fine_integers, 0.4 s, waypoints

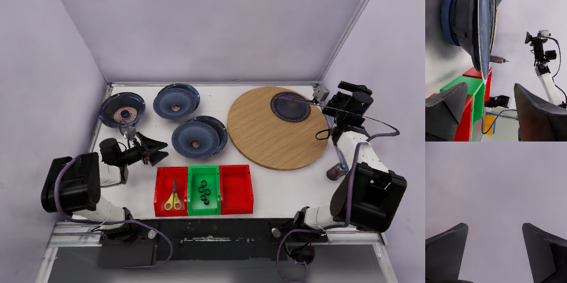R 425 -514 272, 90 -38 -23, 20 -12 97, 70. L 291 194 125, 59 -79 -16, 11 -13 99, 58. Camera -112 10 856, 51 -1 -86, -1 -100 0
42545,-51382,27198,15919,10210,8457,6986,29132,19410,12459,16667,5596,4563,5801

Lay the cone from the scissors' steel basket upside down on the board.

42545,-51382,27209,15900,10184,8474,7038,30467,16994,11424,16701,5572,4560,5778
